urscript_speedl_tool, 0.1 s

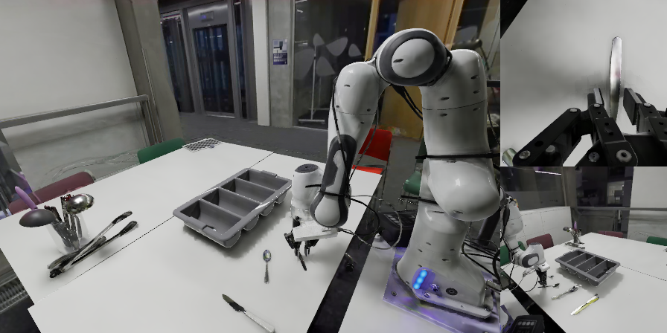R 153 664 671, -1 100 0, -99 -1 -12, 28. Camera 689, -2 42 91, 100 6 0

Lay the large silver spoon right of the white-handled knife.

speedl(in_tool([0.000, 0.000, 0.000, 0.00, 0.00, 0.00]), a=5)
rq_move(174)
